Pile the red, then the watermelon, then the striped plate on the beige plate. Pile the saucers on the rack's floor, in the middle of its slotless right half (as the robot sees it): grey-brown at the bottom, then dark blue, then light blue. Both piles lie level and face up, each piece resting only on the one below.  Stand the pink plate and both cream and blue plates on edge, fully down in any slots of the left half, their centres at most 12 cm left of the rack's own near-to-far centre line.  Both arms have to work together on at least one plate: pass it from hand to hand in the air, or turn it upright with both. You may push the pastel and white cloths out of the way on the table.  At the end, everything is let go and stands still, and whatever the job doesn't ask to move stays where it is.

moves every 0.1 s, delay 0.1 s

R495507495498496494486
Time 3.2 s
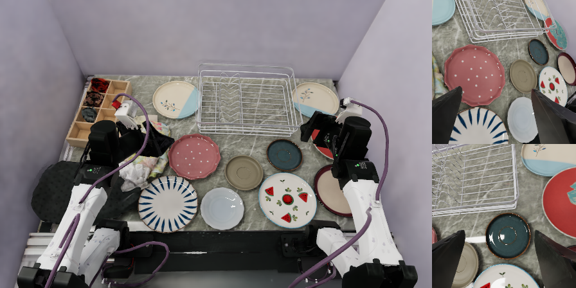C559 R585680378495539592597522496087 L466679366558530576576448462087

R490513491496492489486
R480522484494485482476
R472527479493480478485
R467529474493476475476
R465530473493473473486
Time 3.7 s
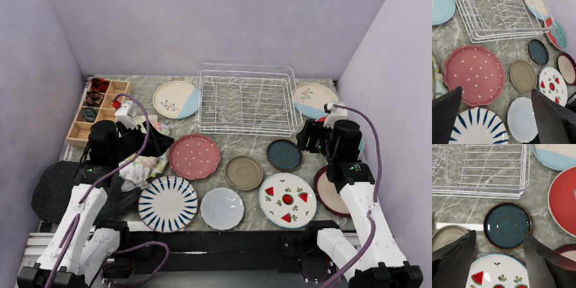C559 R576687373485546587599506514055 L466679366558530576576448462087

R466530472495472472477
R467530472496471473486
R470530472497470473490
R471527473498470474500
R472526474499469475500
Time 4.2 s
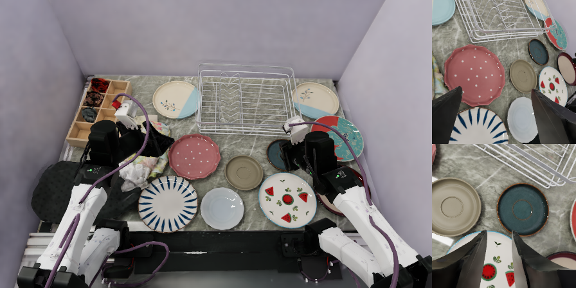C559 R561698362467558574583481552032 L466679366558530576576448462087

R472527474500468475500
R474528474500468475500
R474528473501468475500
R475527473503467476500
R475527474504467477500
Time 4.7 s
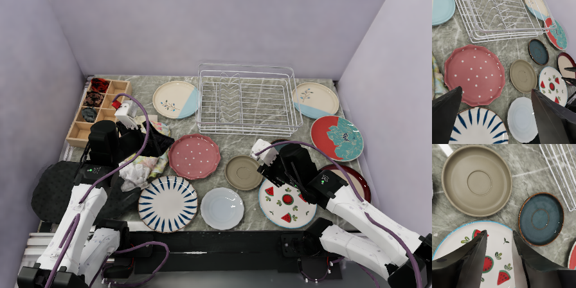C559 R549706352456568559550464579032 L466679366558530576576448462087

R477527475504469479500
R478526478504470481500
R480522482505474485500
R480519486506477488500
R485519492504483492500
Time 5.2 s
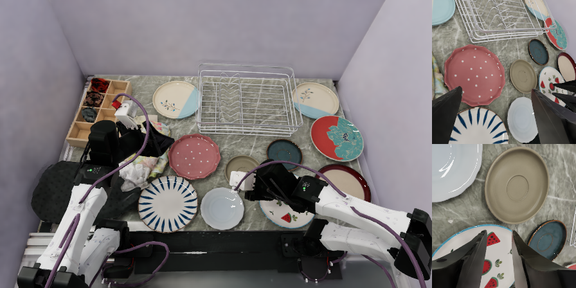C559 R539717341454579540503456590032 L466679366558530576576448462087

R490521497502489494500
R495515501502494497500
R496507501502497499500
R495500502502498501500
R494498502502498502500
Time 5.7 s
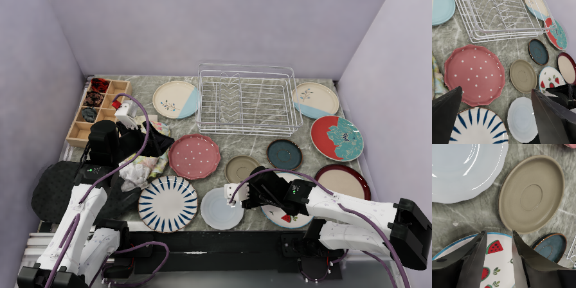C559 R538722340456582537493455589032 L466679366558530576576448462087

R495499501
R496499501
R497500500
hold
hold
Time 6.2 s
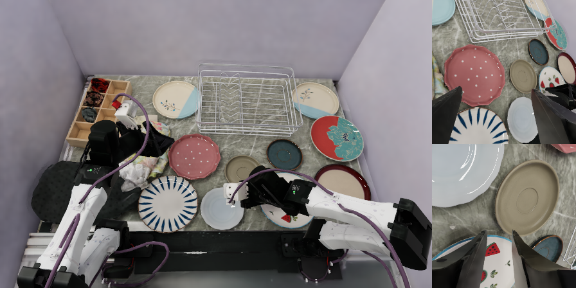C559 R537721341454580538492453588032 L466679366558530576576448462087

hold
hold
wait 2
R494504504501500502500
R488507509502499504500
R488514512501499504500
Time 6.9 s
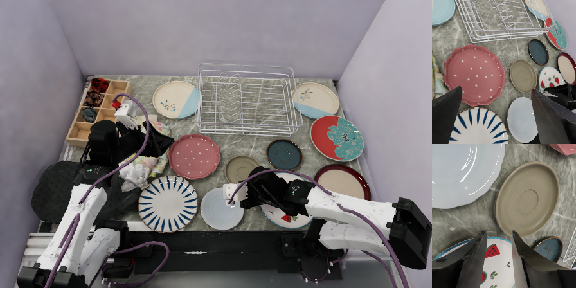C559 R536723341454580538492453588032 L466679366558530576576448462087

R489516515501499504500
R491516515501500504500
R493515515501500503500
R494513513501500503500
R495511512501500503500
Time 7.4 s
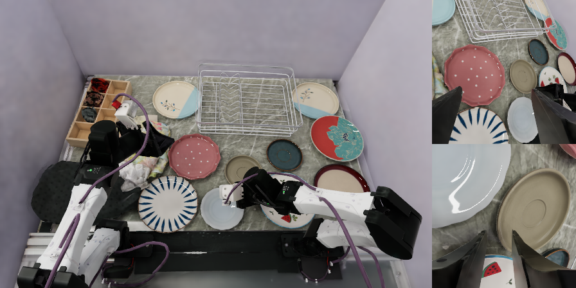C559 R534732345454581537490454588032 L466679366558530576576448462087

R499511510500501502500
R501511508499502501500
R501506506
R500502504
R500499504
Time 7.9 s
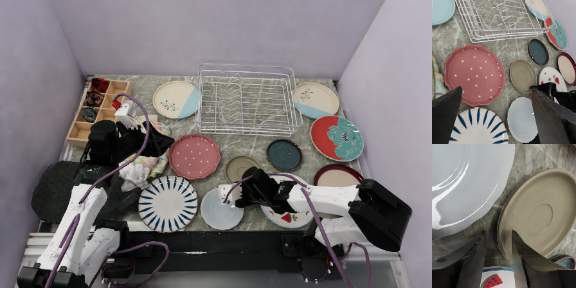C559 R534736346455581537491454588032 L466679366558530576576448462087

R501499503
R501500502
R501500501499501501487
R501501500499500501487
R501501499499500501481
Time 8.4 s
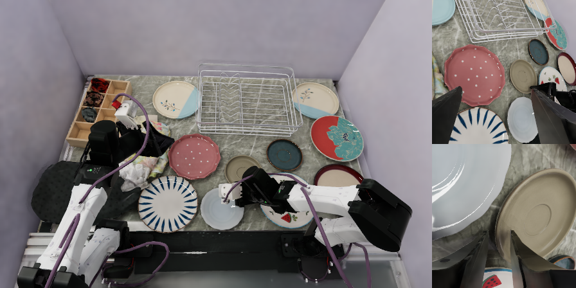C559 R534736347454581537491454588020 L466679366558530576576448462087

R501500499499500500489
R500499500499500500493
hold
hold
hold
R500499500500501500490
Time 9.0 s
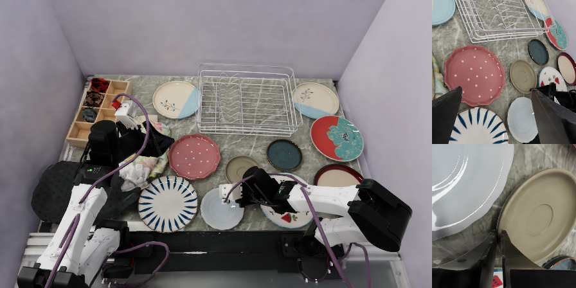C559 R534736346454581537491455589009 L466679366558530576576448462087

R500499501500501500490
R500499500500500500493
R500499500500500500493
R500499500500500500493
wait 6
R506495496498500497493
R512491492496500494493
R514479490495500493493
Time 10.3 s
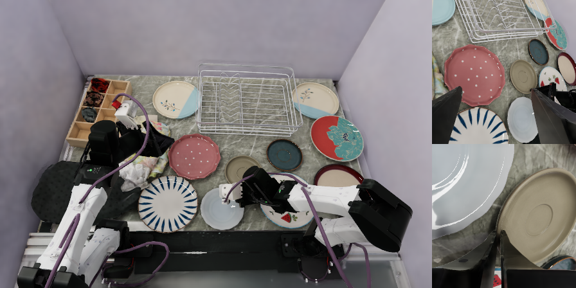C559 R536736345456583535490457589007 L466679366558530576576448462087

R512468491496499494493
R508451492498497496493
R505440491500494497493
R501429500503494500494
R499425507505495501494
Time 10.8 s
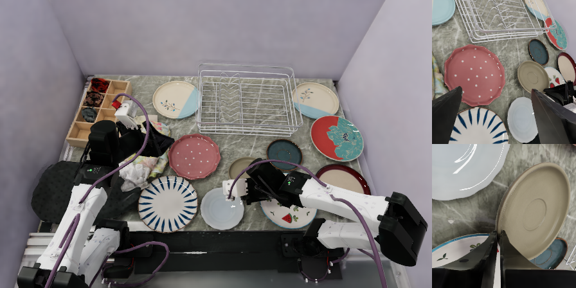C559 R538718342458585531486461591007 L466679366558530576576448462087

R500429526506501502494
R502435541507508502494
R505450558506514502494
R505463566505516501494
R507477573504517500494
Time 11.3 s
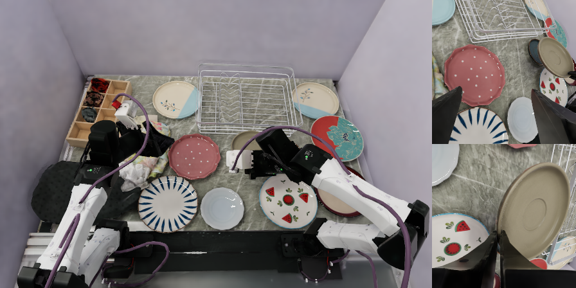C559 R539694357459582539499457590007 L466679366558530576576448462087

R507482576504517500494
R507484579506515501494
R508486582508514502494
R510490583510512502494
R510494585511511502494
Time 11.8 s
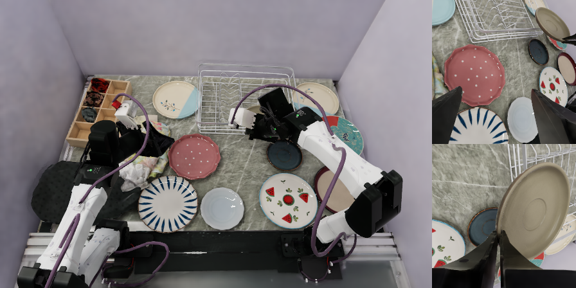C559 R544692381470584544518459590007 L466679366558530576576448462087

R509501586512510502494
R509506586513509503494
R509515582512507503494
R509521578512506502494
R506525569511505502494
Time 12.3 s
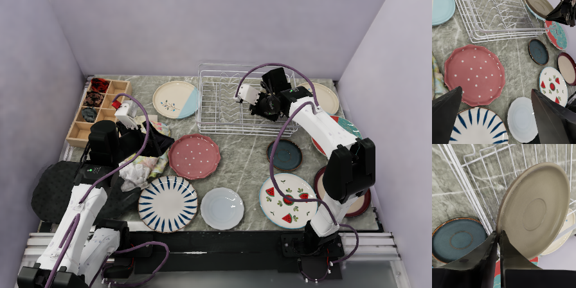C559 R552703408478585549532459586007 L466679366558530576576448462087

R504526562511504502494
R502522552511502502494
R501518546511502502494
R500512536511501502494
R499509529510500501494
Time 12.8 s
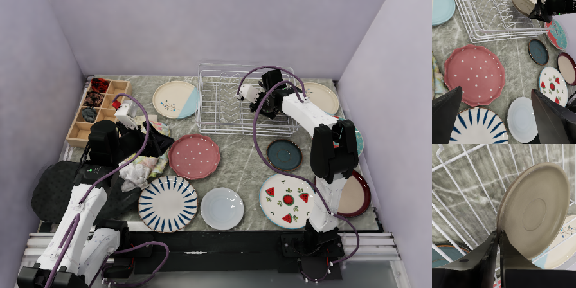C559 R556718419481586548536461585007 L466679366558530576576448462087

R497500524510499501494
R497497520509499501494
R497496517508499501494
R498496516508499501494
R498496516508499501494
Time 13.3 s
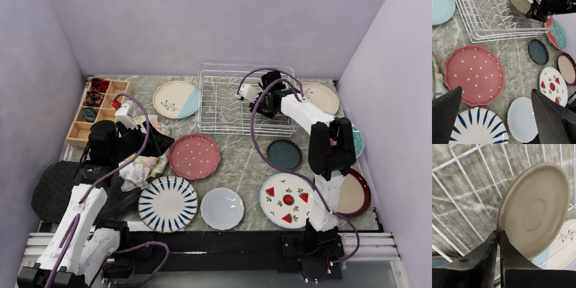C559 R556720422481585549537460584007 L466679366558530576576448462087

R498496516508499500494
R498497514507499500494
R498498510505500500494
R499499507504500500494
R500499504
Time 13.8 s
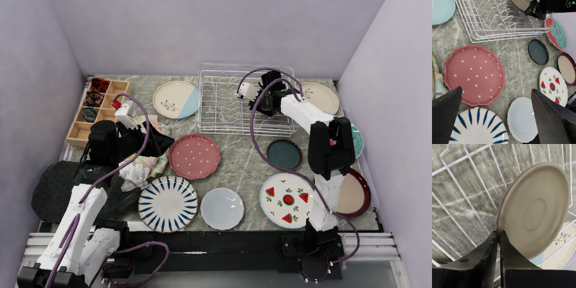C559 R555719425479582554536455582007 L466679366558530576576448462087

hold
hold
hold
hold
hold
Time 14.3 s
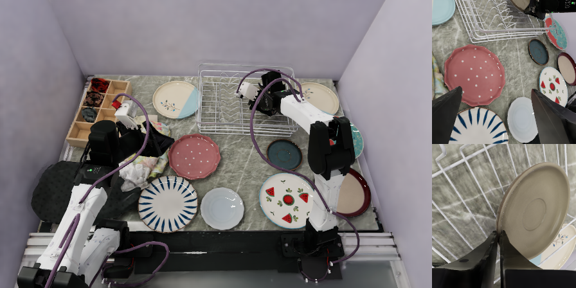C559 R555719426479581555536454581007 L466679366558530576576448462087

R500506499502502499494
R500513499505504498494
R500519500508506498494
R499517502511507498494
R496509507512506499494
R492504510513505500494
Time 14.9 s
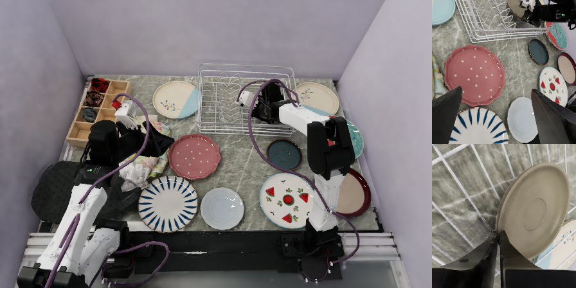C559 R557728424485580558538450578007 L466679366558530576576448462087

R492504508509504501494
R494505506506503501494
R494503505504502502494
R495502502502502501494
R495502501
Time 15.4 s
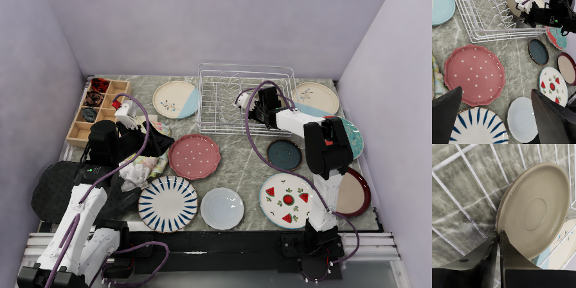C559 R557730426486574565540444573007 L466679366558530576576448462087

R495502500
R495502500
R495502500
R495502499
R496501499
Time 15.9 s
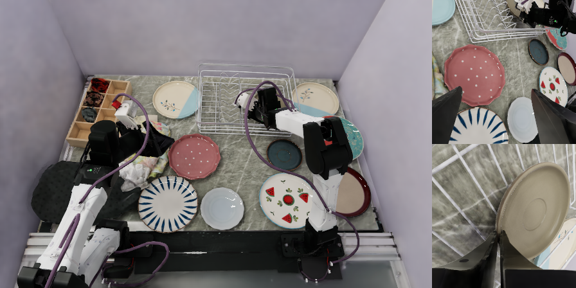C559 R556730426487574566541443571007 L466679366558530576576448462087

R497501499
R498501499
R499501499
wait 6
R500500500499499500514
R500500501499499500509
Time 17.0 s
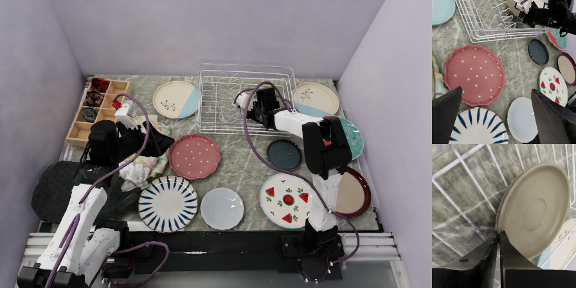C559 R556730426487574567541443571007 L466679366558530576576448462087

R501498501499500500518
R502497499499500500508
R502492496498500500510
R502487494
R502480496499500500506
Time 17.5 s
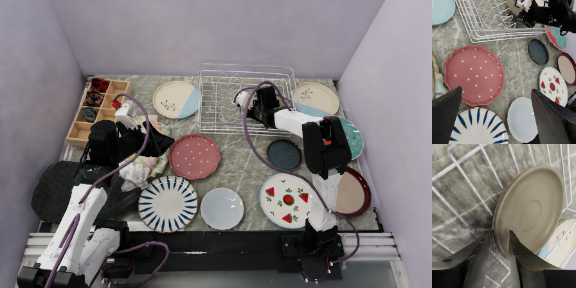C559 R555729427487574566541443571028 L466679366558530576576448462087

R502472498
R506461499499501500500
R509450500498501500500
R512433486498510502500
R515423471498519504500
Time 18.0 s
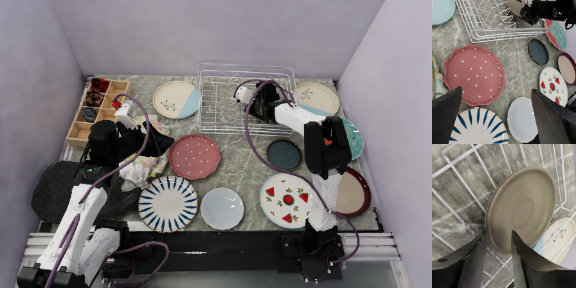C559 R555721429488575565542445572031 L466679366558530576576448462087

R511423449502527507500
R507427436505532510500
R501448424507533512500
R501471417507534513500
R505506418503533510500
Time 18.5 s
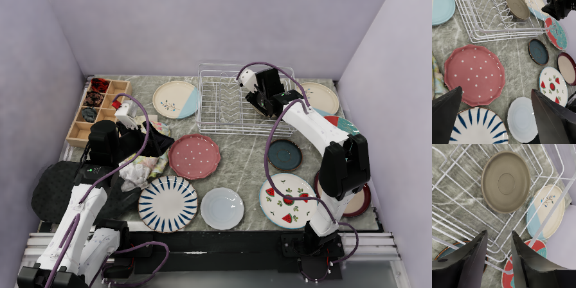C559 R551695409498569573567447552031 L466679366558530576576448462087

R506529424502531508500
R509546436500527504500
R511553445500523502500
R512546460502518501500
R512539469504514500500
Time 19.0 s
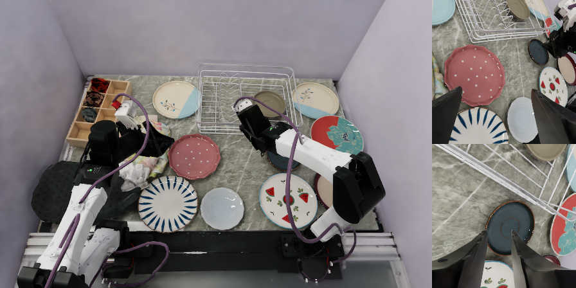C559 R549713382512573567579452538031 L466679366558530576576448462087

R514529480504509499500
R517525487502506498500
R516515494502505498500
R514507497503504498500
R512502499503504498500
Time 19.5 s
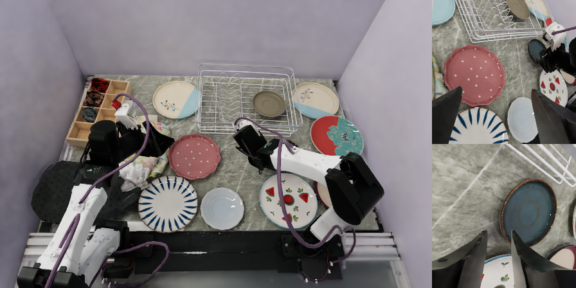C559 R551722377515573567580451534031 L466679366558530576576448462087

R513502499502504498500
R513502498501504497500
R514502497501504497500
R511502497501503497500
R509501497501502498500
